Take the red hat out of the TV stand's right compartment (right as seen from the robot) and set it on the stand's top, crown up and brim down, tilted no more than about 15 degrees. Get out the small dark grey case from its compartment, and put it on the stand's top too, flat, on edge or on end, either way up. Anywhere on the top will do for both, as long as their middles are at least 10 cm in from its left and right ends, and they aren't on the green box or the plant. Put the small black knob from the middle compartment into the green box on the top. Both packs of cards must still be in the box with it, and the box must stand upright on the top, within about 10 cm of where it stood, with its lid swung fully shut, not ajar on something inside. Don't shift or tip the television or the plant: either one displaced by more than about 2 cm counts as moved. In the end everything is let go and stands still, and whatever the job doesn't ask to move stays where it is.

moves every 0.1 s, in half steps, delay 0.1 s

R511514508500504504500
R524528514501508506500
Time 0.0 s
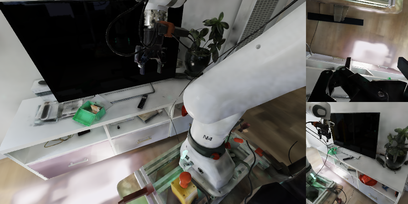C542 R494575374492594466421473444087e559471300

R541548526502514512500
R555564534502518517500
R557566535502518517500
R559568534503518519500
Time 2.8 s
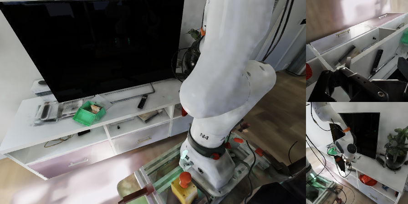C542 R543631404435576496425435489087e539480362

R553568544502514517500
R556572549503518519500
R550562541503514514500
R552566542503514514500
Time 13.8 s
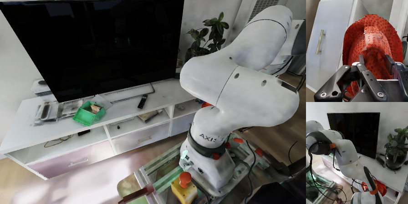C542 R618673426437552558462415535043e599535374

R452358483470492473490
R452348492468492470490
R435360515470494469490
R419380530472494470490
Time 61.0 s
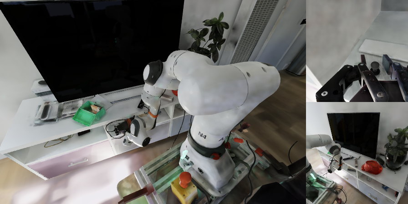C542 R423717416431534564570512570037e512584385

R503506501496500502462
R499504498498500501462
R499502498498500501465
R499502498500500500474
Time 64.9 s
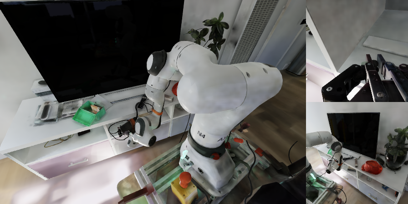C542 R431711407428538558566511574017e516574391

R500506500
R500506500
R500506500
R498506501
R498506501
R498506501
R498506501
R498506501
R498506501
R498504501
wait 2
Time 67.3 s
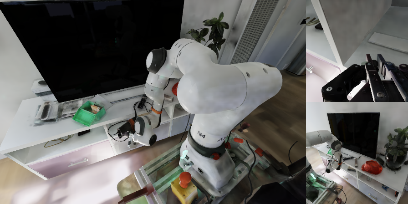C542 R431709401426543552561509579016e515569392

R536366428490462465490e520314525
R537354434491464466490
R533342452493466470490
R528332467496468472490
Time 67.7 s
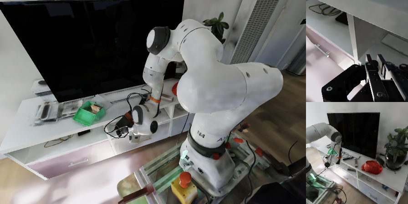C542 R431695392426557535546506588016e516549395

R520324482498472476490
R515320490502474478490
R509324500502476478490e492304422
R505330509500478479490e487318409
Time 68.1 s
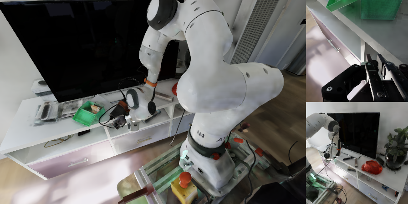C542 R430673389428565523533503594016e516525391

R487348527499486478490
R465360541498490479490
R449388548498494479490
R440414553497500481490e445450436
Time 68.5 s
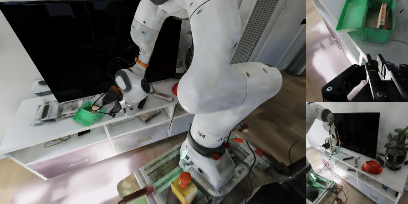C542 R426653393433572516525501597016e513507382

R439440556496504484490e440476448
R432462550496504484490
R425476547497504486490
R426484549497506486490
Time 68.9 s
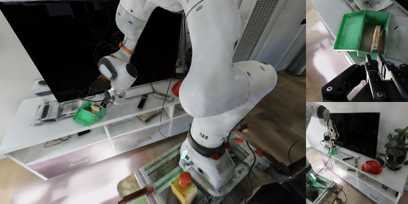C542 R415643399438577515525501597016e506502375

R431502544498506488490e431542481
R437516539498506488490e432548484
R446524531498506488490
R454522525499506489490
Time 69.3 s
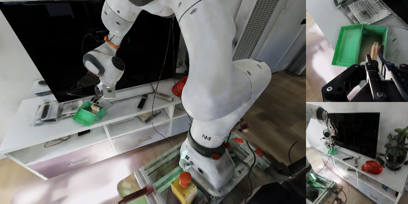C542 R404640403441580515526501596016e498506371

R465520528500506491490
R482516530501504493490
R489514531499504494490
R493512529499504494490
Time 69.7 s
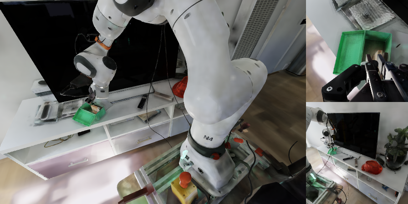C542 R397641403444581515528501596016e492510370

R490512524500504496490e484524500
R485510519e483522498
R483508514500502496490
R483506511499502494490
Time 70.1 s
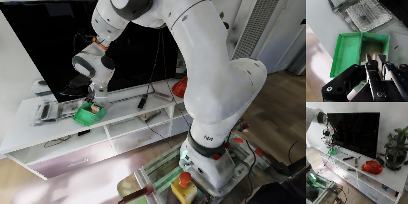C542 R395642406444582516529501596016e491513370

R491506512500504496490
R497506515
R504508516
R508508519
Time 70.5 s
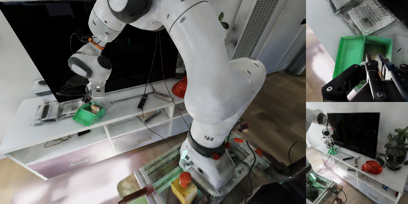C542 R393642405445582515529502596016e489515370

R509506520
R509506520
R507504517
R505504509
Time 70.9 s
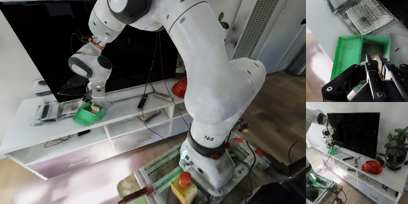C542 R393642406446582516530501595016e489515370

hold
hold
hold
hold
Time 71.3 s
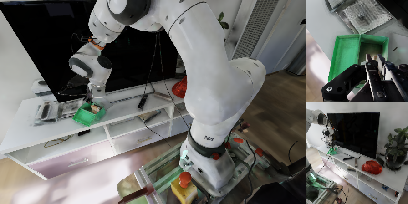C542 R394643407447583517530500595016e488516370

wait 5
R492504507
R483510511499502498490
R465524523498506496490
R450536529497510495490
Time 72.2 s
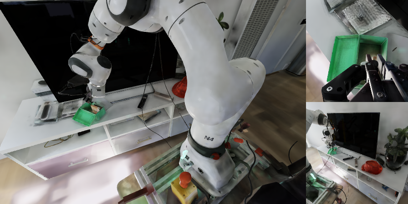C542 R393643409447583517531500595016e488517370

R439550531497510495490
R436562530495510496490
R453554523496508497490
R466558521497506499490
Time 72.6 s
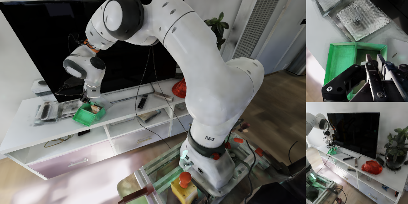C542 R386648412450585519534499594016e483528370

R475556518
R478546514
R481540510
R483534507
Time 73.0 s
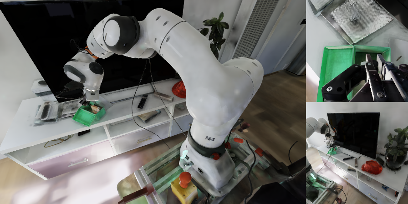C542 R384655414451585520537500593016e480539370

R487528505
R488526504
R490520503
R489518501
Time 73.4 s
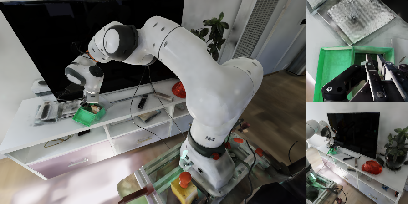C542 R383660415451585520538500593016e479545370

R489518501
R489518501
R491514500
R494510501
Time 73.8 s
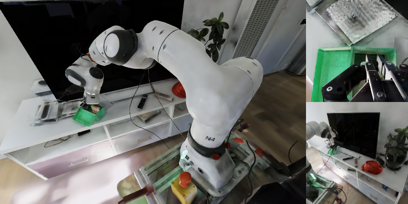C542 R382662415451585520538500593016e479548370

R496506500
R496502500
R495500498
R495500498
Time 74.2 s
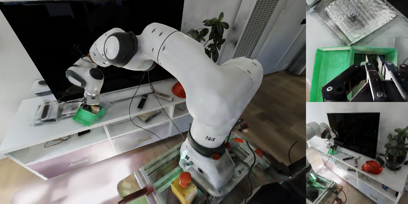C542 R382663415451585520538500593016e479550369

R496500497
hold
hold
hold
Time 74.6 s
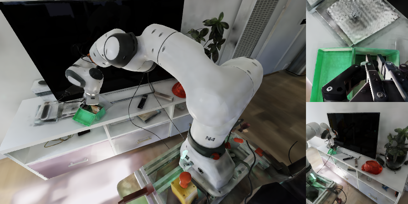C542 R381663415451585520536500593016e479551369

hold
hold
hold
hold
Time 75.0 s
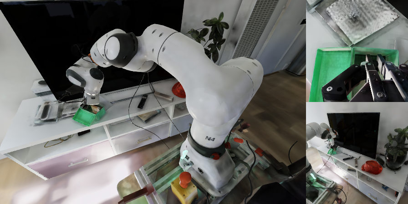C542 R381663415451585519536500593016e479551370

hold
hold
R501500497500502500514
R501500497500502500509
R501500497500502500509
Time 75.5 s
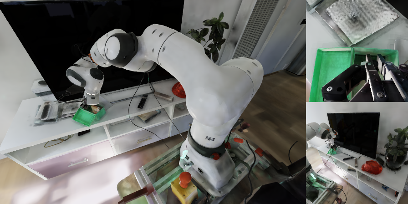C542 R381663415451585519536500593019e479551370

hold
hold
hold
hold
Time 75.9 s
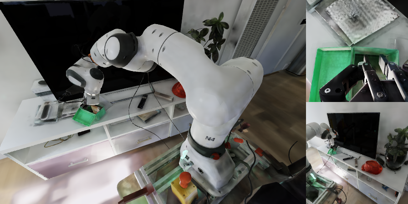C542 R381663415451585519537500593025e479551370

R497496499
R496494502
R498492501
R499494503
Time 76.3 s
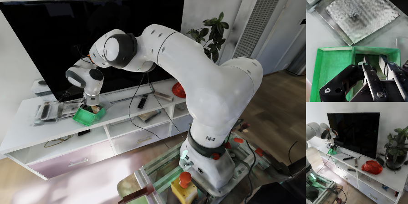C542 R381664415451585520537500593025e478551369

R506476499499496503500
R512462493500494504500
R528438480502492512500
R545418469505488518500
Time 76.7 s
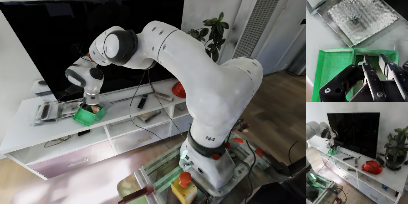C542 R381661415449584520536500593025e479546370

R562420446505486522491
R582434417506484524491
R599474388501482515493e535332456
R603524372496482500492
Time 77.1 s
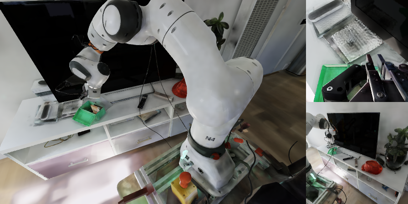C542 R379643420434571525535499594015e484525370

R590554372491484491492
R560536384497484506493
R535506401505484522500
R532490403511482528500
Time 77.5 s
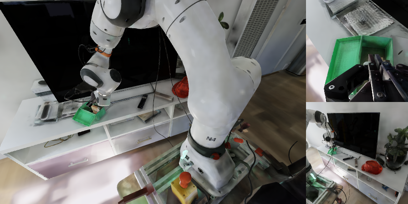C542 R393650406432571520530502595007e486513366

R536492399514482534492
R536496394515484537493e511468483
R527498406515486533495e504482491
R521514409517488536500
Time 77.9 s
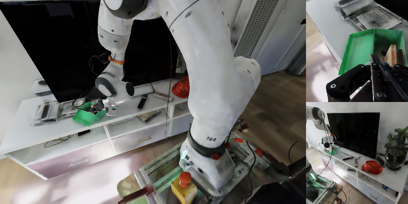C542 R401651395421558520526503596000e489507364

R512528412517490541500
R500528428515492533500
R493556433514496534500
R484574441515500535500
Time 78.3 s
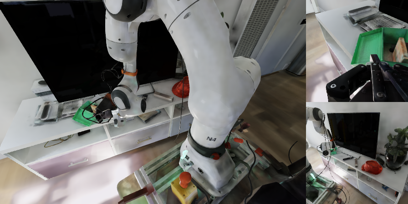C542 R407653385411541522525502597000e488510366

R477570449513500532500e490636567
R473582458511502528500e499650571
R464580467510502527500
R453570476510500527500
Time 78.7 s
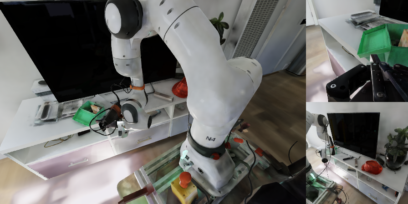C542 R410661380407527527528501596000e486523372

R447564474508498523500
R445552470508496519500e519614540
R444544469506494515500e525602539
R447536474505496513500
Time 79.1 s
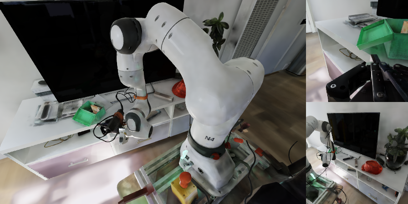C542 R409668380406518530530501595000e486537376

R454530482505496513500
R454530482505496513500
R454528477505496513500e522578520
R452530474505496513500e522580520
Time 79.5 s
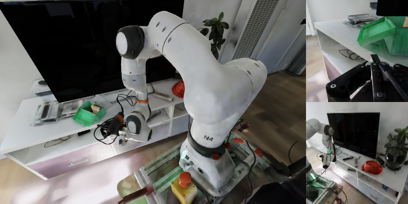C542 R408671380406514531531501595000e489544380

R455524476504496512500
R460520481505496509500
R462512480504496507500
R461506478504496507500
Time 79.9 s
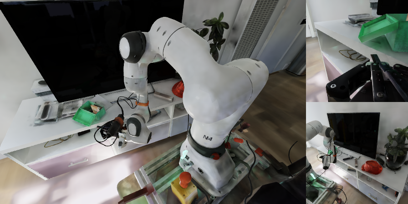C542 R407674380406512531532501595000e491549381

R460504476504494507500
R460504476504494507500
R467508481503496505500
R479510491
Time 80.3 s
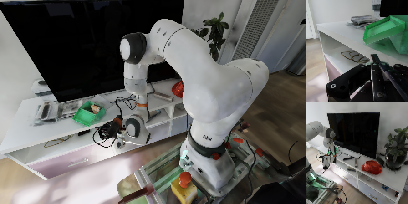C542 R404674378405510530530501595000e491551382

R490510499
R497506504
R500502504
hold
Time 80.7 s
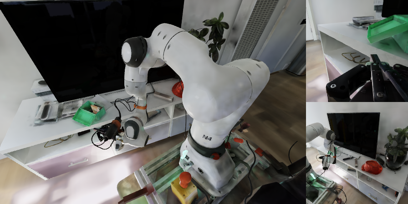C542 R402675377405508530530500595000e492554382

R499496498
R500494496
R500494496
R501494497
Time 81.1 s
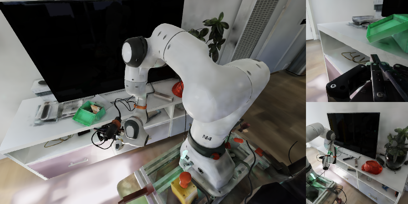C542 R402675377405509530530500595000e492554382

R502494499
R502494499
R502494499
R504496498
R504496498
hold
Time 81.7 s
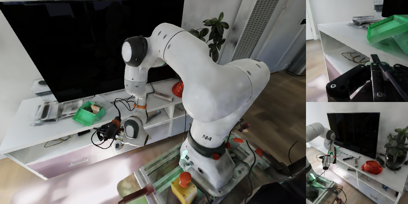C542 R402675377405509529530500596000e492554382

hold
hold
hold
hold
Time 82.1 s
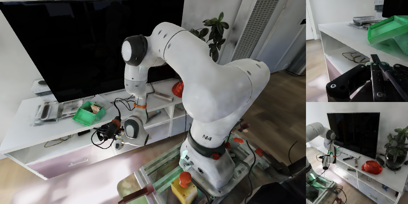C542 R402674377405509529529500596000e492553382

hold
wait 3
R490500503
R483498507
R471494513
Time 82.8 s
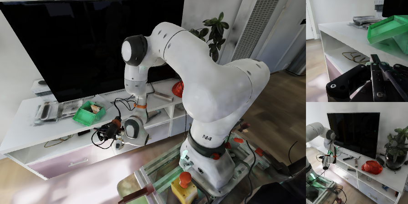C542 R402675377405509529529500596000e492553382

R459490520
R453480523e508494507
R453470523e516488512
R463454520
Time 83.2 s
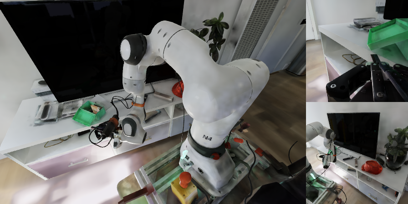C542 R398672378404509528528500596000e491551382

R476440522499504503500
R489426522
R498416517
R506408520e549426528
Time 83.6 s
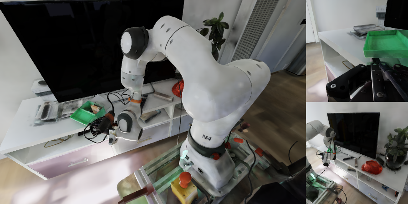C542 R393664380404507527528501596000e492546383

R512404523e555418527
R521404534502506495500
R528408544501504493500
R534416554501504488500
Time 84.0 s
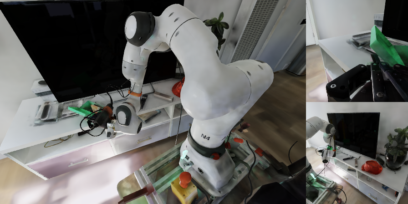C542 R393652383404508528528502596000e497535385

R537424564500504487500
R540438574496504484500e561412503
R540450578493504483500e557422501
R539474581492504481500
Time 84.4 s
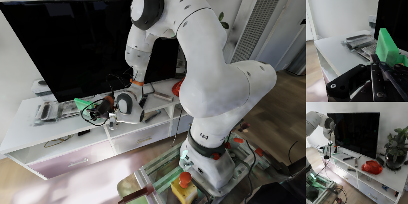C542 R398644391405515528528500596000e503523385

R538492579493504483500
R525498555494502489500
R517512545495500491500
R511524537496500493500
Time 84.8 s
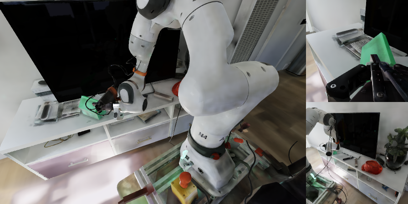C542 R403642401407524529530500595000e508516385

R508530536497500495500
R502524533
R496524527497498499500
R494526522
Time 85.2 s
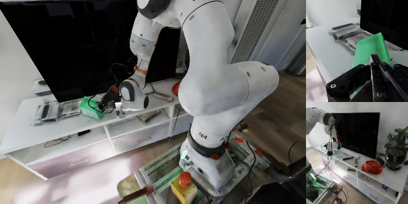C542 R406645405409529529531500595000e509516385

R491530521
R490532519
R491532516498498501500
R488534516
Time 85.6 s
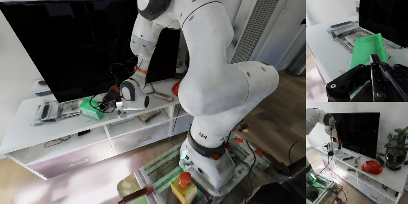C542 R407647406409530529530500595000e509517386

R487532514
R486526512
R485522510
R487518509
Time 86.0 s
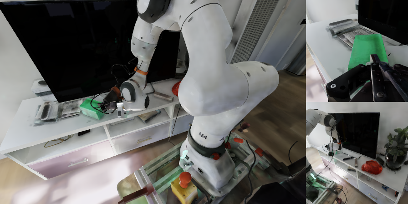C542 R407650407409530529530500595000e509519386

R487514509
R487514509
R487512509
R489512508
